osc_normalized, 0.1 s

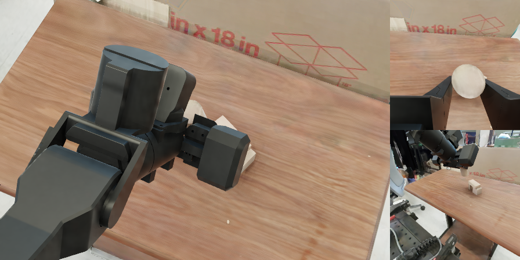R 491 -5 120, 71 -13 -69, -4 -99 15, 27. Camera 248 -123 667, 39 18 -91, 42 -91 0

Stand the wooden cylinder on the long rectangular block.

[0.037, -0.058, -0.023, 0.000, 0.022, -0.031, 0.52]
